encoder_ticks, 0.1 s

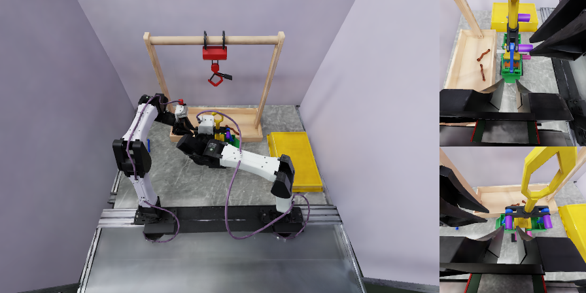R joints 68 108 104 -47 65 48, 292 53 284, 94 -7 -33, -8 -100 -1, 30. L joints -7 110 105 -83 67 85, 350 130 252, -7 -91 -40, -100 6 3, 28. Camera -184 0 968, 53 -1 -85, -1 -100 0
2820,3276,3226,1519,2783,2592,30,1973,3301,3246,1100,2811,3019,28

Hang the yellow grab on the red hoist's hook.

2872,3214,3093,1616,2838,2623,30,1974,3293,3279,1091,2890,2989,38
